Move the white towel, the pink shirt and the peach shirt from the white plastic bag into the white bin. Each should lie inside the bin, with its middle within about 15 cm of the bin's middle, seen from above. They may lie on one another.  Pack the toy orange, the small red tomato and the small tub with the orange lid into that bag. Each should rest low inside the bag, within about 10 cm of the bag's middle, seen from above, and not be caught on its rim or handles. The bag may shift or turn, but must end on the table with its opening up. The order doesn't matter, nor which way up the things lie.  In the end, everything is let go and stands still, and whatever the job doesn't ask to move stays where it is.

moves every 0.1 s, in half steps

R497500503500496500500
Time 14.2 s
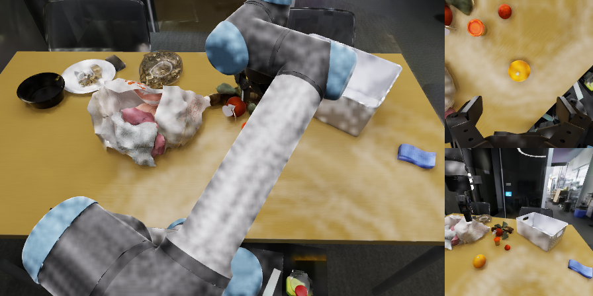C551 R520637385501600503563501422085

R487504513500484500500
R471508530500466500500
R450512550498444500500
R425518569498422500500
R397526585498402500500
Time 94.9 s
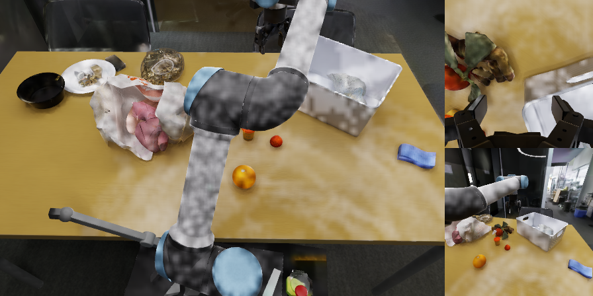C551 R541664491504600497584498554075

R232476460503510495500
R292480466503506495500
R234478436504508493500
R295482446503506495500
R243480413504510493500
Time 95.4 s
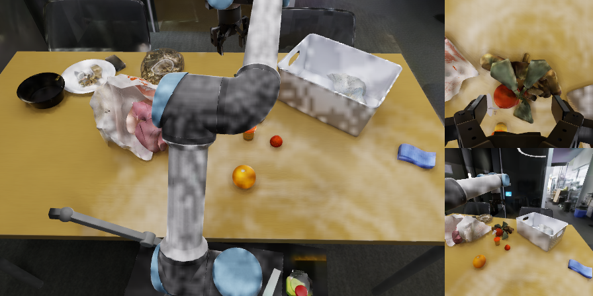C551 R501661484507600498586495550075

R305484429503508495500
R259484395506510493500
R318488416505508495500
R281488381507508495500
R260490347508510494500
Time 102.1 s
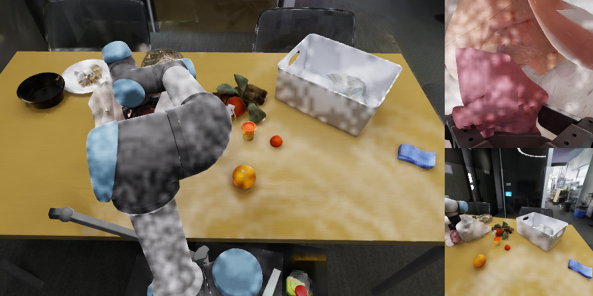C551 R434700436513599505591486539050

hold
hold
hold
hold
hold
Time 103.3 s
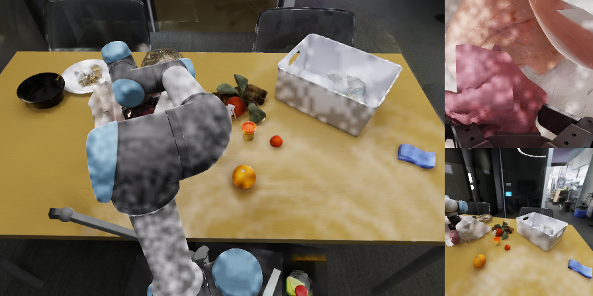C551 R433700436513599505591486539050

R500500500500500500460
R500500500500500500460
R500500500500500500460
hold
R500502500500500500461
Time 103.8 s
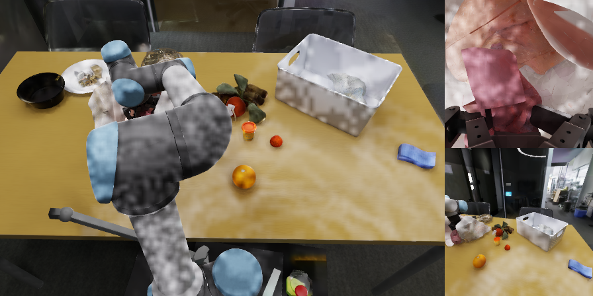C551 R434699436513599506591486539028

R502500500498500500472
R502502500498500500473
R502502500498500500474
R502502500498500500474
hold
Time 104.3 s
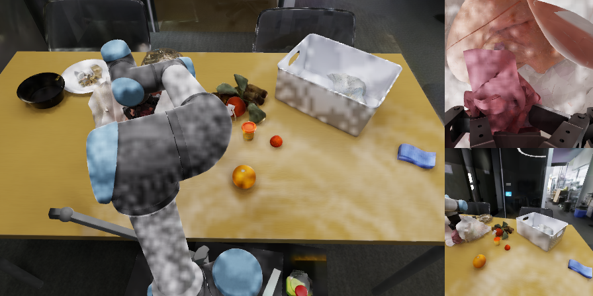C551 R434699436513599506591486539025

R502504500
R502504500
R502504500
R502504500
R502504500
R502504500
R502504500
R502504500
R502504500
R502504500
R502504500
R502504500
R502504500
R502504500
R502504500
R502504500
R498496498
R497488495
R494480492
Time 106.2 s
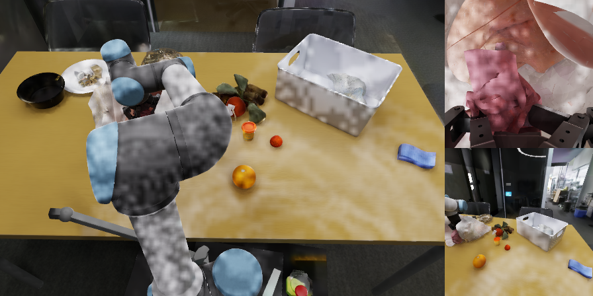C551 R433698435513599505591486539025

R492474490
R490468490
R490466492
R490464492
R490462492
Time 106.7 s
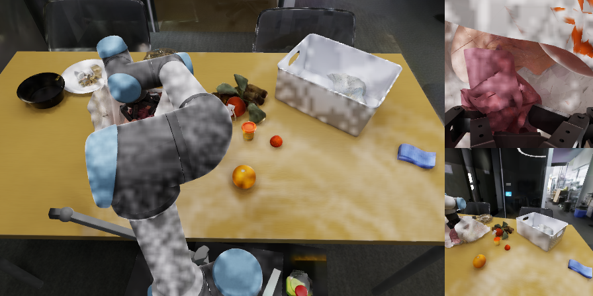C551 R432695434513599504591486539025

R491470494
R493478496
R494484499
R496490501
R498492502
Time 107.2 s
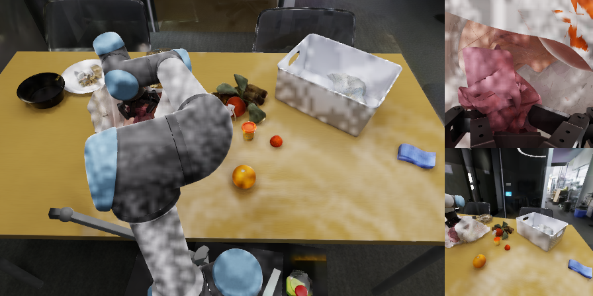C551 R431692433513599505591486539025

R500496502
hold
hold
hold
hold
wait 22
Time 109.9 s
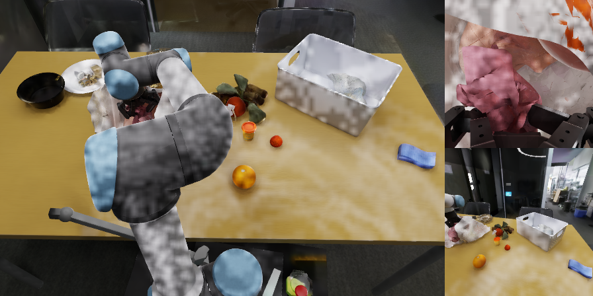C551 R431691433513599505591486539024

hold
hold
hold
hold
hold
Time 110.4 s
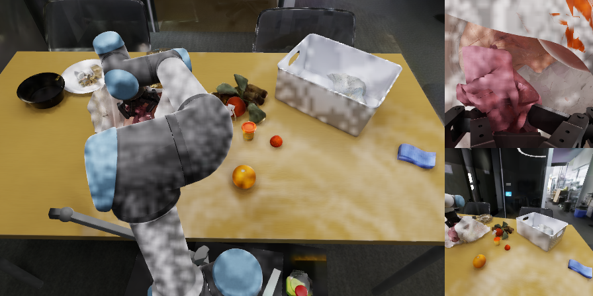C551 R431691433513599505591486539024

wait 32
R494486499
R479446495
R458388486
R437322469
R424262446
R440298450
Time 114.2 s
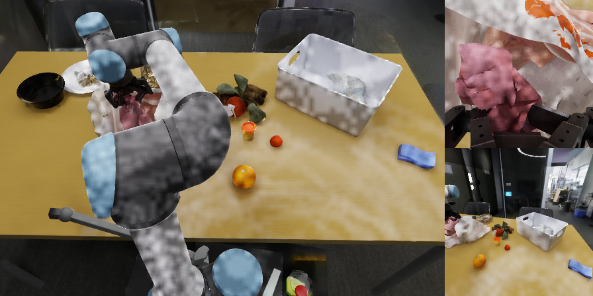C551 R425673430513599504591486539023

R441272425
R448260402
R461308417
R469304403
R479322401
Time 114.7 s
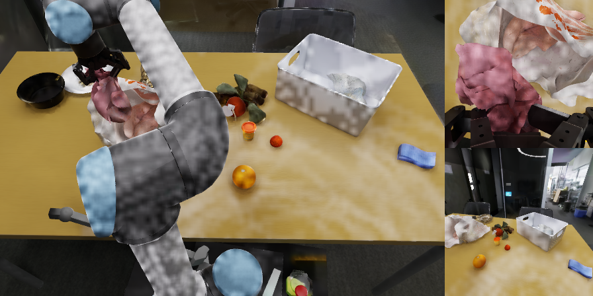C551 R417642419513599504591486539023

R487350411
R493392433
R496432456
R497462475
R499478485
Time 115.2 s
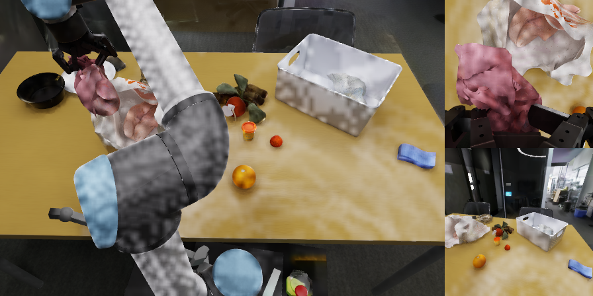C551 R416627410513599505591486539023

R499488494
R500496498
hold
R501506504
R501506504
R501508504
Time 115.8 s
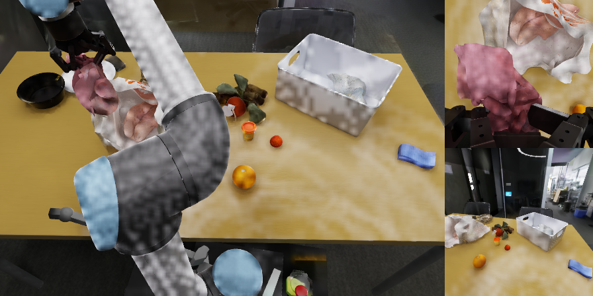C551 R416625408513599505591486539023

R501506504
R499504504
hold
hold
hold
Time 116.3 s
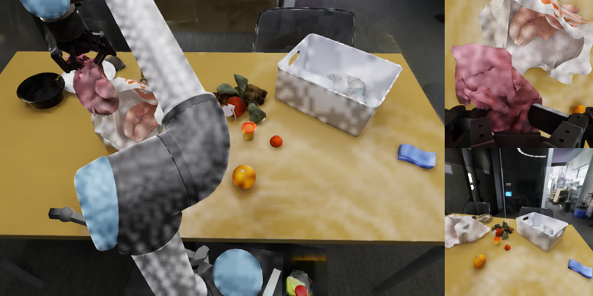C551 R416626409513599505591486539023

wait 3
R505500513502502500490
R520502548503508503490
R543502600507518506490
R580504664510530508490
R625506727513542513490
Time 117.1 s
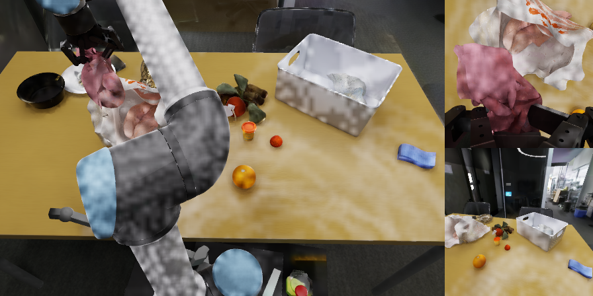C551 R421627419512599506594487532023

R610506693512536511490
R657508730514544511490
R623506671510532508490
R682510713516542510490
R646508664513532507490
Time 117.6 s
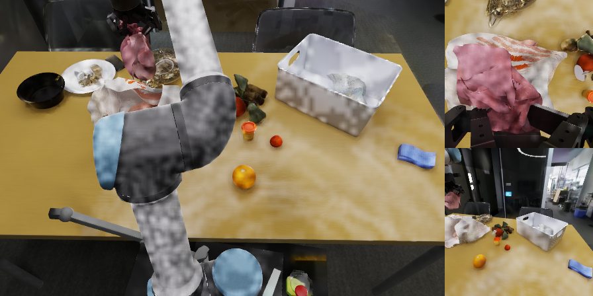C551 R439628447508599510599490514022

R718512707519544508490
R675510658513534507490
R756516693519546508490
R705512647515536505490
R787518671519546506490
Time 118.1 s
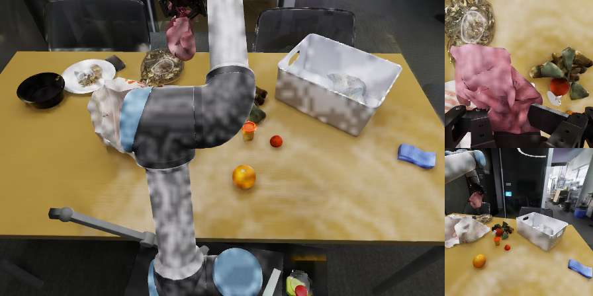C551 R469629475507598517600494493022

R730514628516536504490
R810520642520544504490
R745516604516534504490
R822522607520544502490
R752518575516534502490
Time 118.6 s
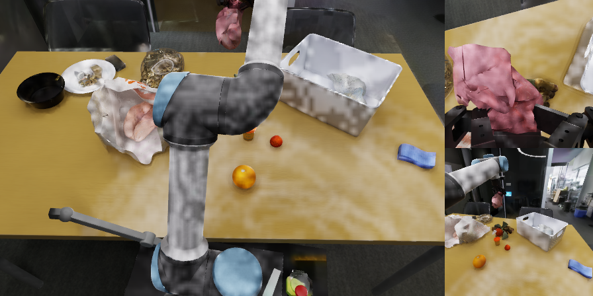C551 R513632497509596525595498470021

R818522572518542500490
R746518547515532499490
R801522539517538498490
R731518523513528499490
R770520514515532497490
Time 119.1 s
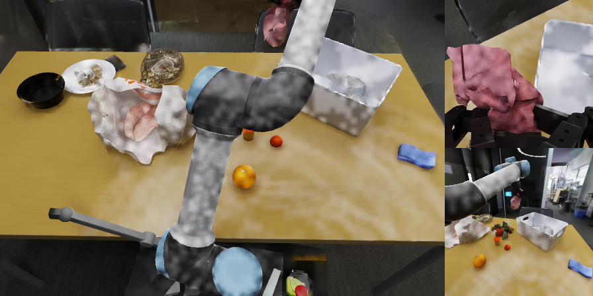C551 R554636504515594530588501453021

R702516504511524498490
R725518495513526497490
R714516487511526496490
R684514486509522498490
R634510487507516497490
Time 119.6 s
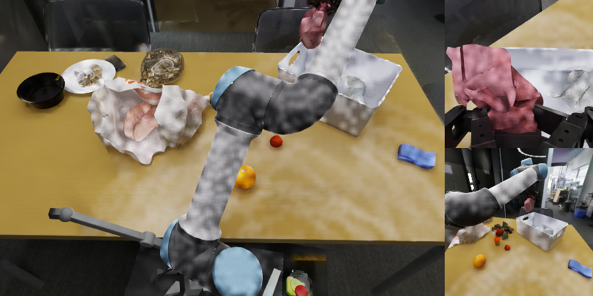C551 R586638504520592533581503441021

R582506492504510499490
R544504496
R521502499
R510500500
R504500501
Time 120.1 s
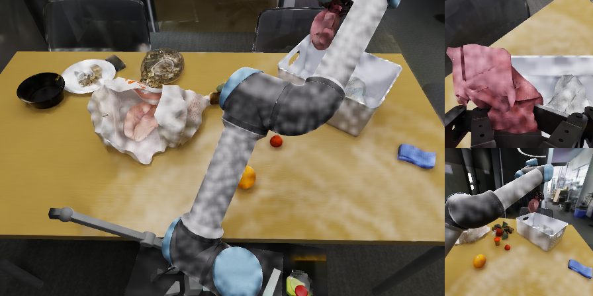C551 R594639503522592534579504439021

hold
hold
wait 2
R503570507488500508490
R506722510464500525490
R504718509464500525490
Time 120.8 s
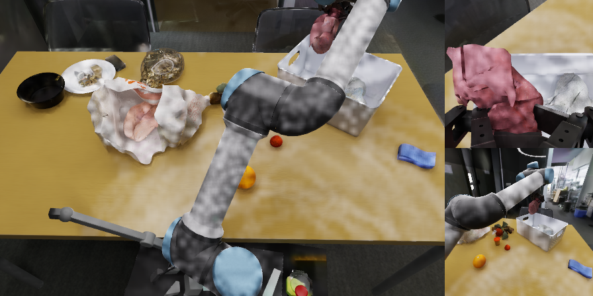C551 R595647504519594530579503439021

R497834497443500536490
R494766490455500529490
R488766481452500530490
R488686481467500521490
R489626483476500515490
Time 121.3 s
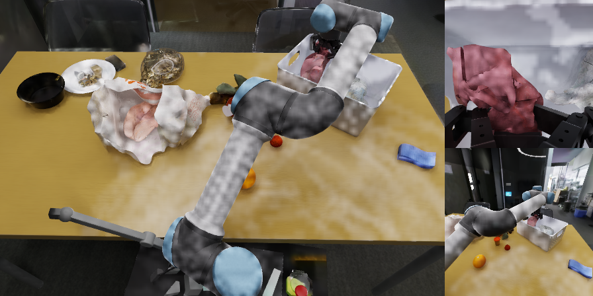C551 R594686503505600507579501438021

R492572488486500509490
R495536493493500505490
R497518495
R497508495
R497506495
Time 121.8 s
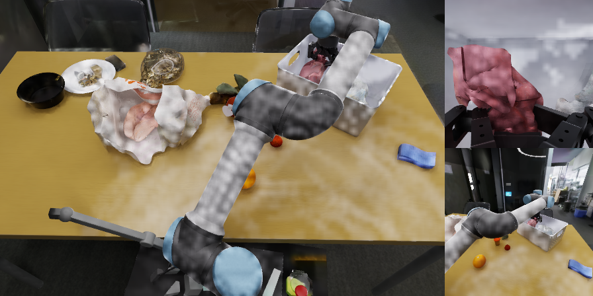C551 R594693502502600503579500438021

R497504495
hold
hold
R500494500
R500492500
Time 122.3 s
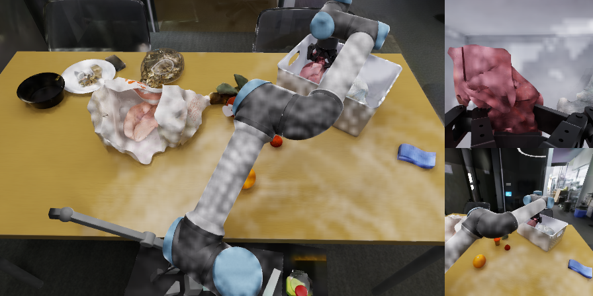C551 R593694502501600502579500438021

R502492502
R502492502
R502494502
R502496502
hold
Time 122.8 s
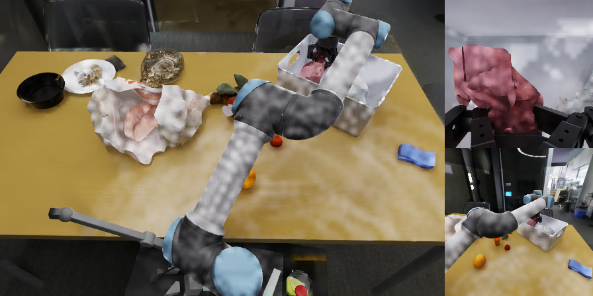C551 R594693502502600503579500438021

hold
hold
R500504500
R500506500
R500506498
R500506498498500502540
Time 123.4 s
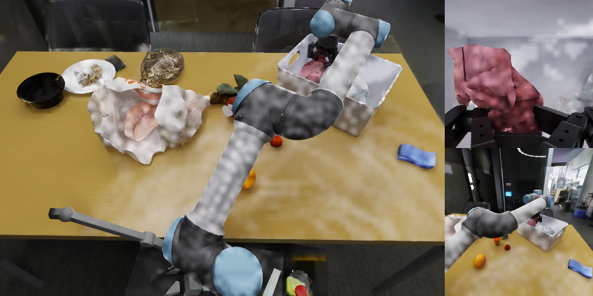C551 R594692502502600503579500438021

R500506498498500502540
R500504500500500500540
R500502500500500500540
R500500500500500500540
R500498500500500500533
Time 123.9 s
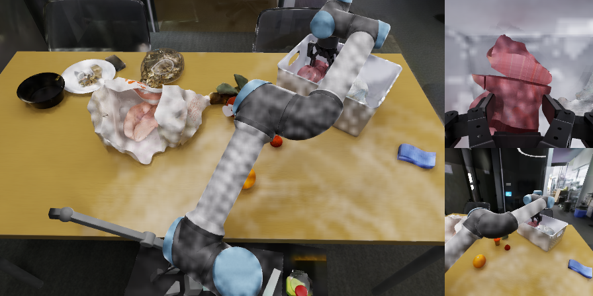C551 R594694502501600502579500438058

R500496500500500500519
R500496500500500500515
R500498500500500500510
hold
hold
